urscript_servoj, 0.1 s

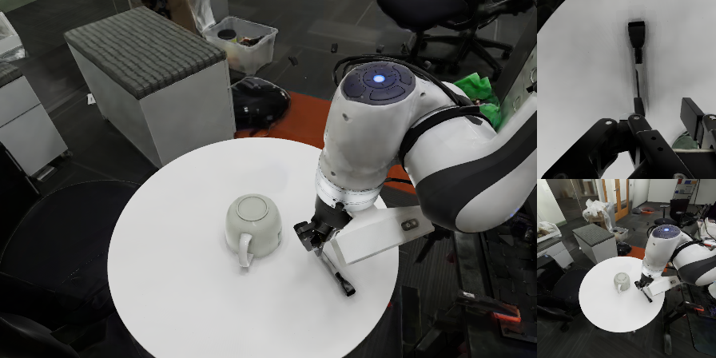R joints 12 12 -3 -147 -12 161 74, 449 66 85, 4 -8 -100, 82 58 -1, 40. Camera 468 417 610, 17 -67 -72, -97 -23 -2
servoj([0.2055, 0.2035, -0.0478, -2.5734, -0.2043, 2.8068, 1.2858])
rq_move(140)

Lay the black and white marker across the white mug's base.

servoj([0.1352, 0.2077, 0.0073, -2.5936, -0.0921, 2.8182, 1.1366])
